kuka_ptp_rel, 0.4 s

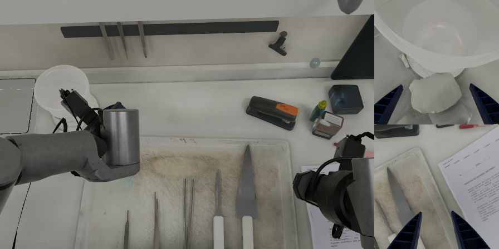R joints -86 -85 105 -140 132 -57 -152, 300 -248 136, 33 -2 -94, -44 -89 -13, 43. L joints -78 34 -104 -72 -136 -66 138, 509 236 32, 49 42 -77, 73 -68 9, 101. Camera 124 9 881, 41 -1 -91, -4 -100 0

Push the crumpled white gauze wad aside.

R: GRIP(44.3)
L: PTP_REL {A1 2.05, A2 -0.47, A3 2.18, A4 2.45, A5 -1.49, A6 0.45, A7 1.81}
L: GRIP(96.4)
